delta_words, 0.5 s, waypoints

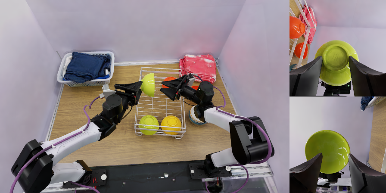R 94 632 488, -82 -4 57, -6 100 -1, 50. L -28 606 462, 32 7 95, 1 -100 7, 52. Camera 896, 0 83 56, 100 0 0

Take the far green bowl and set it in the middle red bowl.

R left 4 down 4 tipleft 1 open 1 L right 2 up 24 near 5 tipaway 3 cw 1 tipright 4 close 41
